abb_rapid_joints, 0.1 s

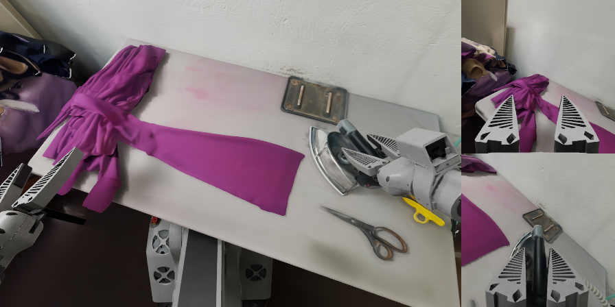R joints -119 -42 43 -145 21 -57 25, 281 -412 113, 71 5 -70, 39 -86 34, 60. L joints 141 -18 -10 -168 -17 30 -11, 214 267 196, 94 1 -35, 12 -95 29, 119. Base. Camera 75 -72 552, 39 -2 -92, -2 -100 2
T_ROB_R: MoveAbsJ [-118.8,-42.1,43.1,-144.8,21.4,-56.7,25.1], vmax, fine, tool0;
T_ROB_R: g_MoveTo 59.6;
T_ROB_L: MoveAbsJ [141.4,-17.6,-10.2,-168.0,-16.9,30.1,-11.3], vmax, fine, tool0;
T_ROB_L: g_MoveTo 118.5;
Set_base [0.0,0.0,0.0];

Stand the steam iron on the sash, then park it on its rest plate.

T_ROB_R: MoveAbsJ [-117.4,-42.9,41.1,-143.2,21.2,-56.2,24.2], vmax, fine, tool0;
T_ROB_R: g_MoveTo 60.3;
Set_base [-0.3,-0.1,0.0];
